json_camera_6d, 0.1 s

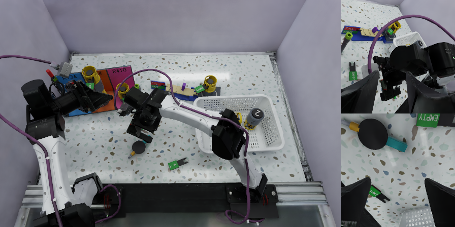R -82 72 946, -27 40 88, 32 -82 47, 85. L -215 -59 755, 71 -51 48, 61 11 -78, 45. Camera 967, 0 -49 -87
{"right": {"position": [-0.082, 0.072, 0.946], "rotation": [-0.907, -0.410, -0.096, 0.321, -0.821, 0.472], "gripper": 0.085}, "left": {"position": [-0.215, -0.059, 0.755], "rotation": [-0.351, -0.852, -0.388, 0.611, 0.106, -0.785], "gripper": 0.045}}

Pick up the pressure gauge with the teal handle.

{"right": {"position": [-0.110, 0.095, 0.953], "rotation": [-0.938, -0.228, -0.261, 0.068, -0.859, 0.507], "gripper": 0.086}, "left": {"position": [-0.215, -0.059, 0.755], "rotation": [-0.351, -0.853, -0.387, 0.610, 0.105, -0.785], "gripper": 0.045}}
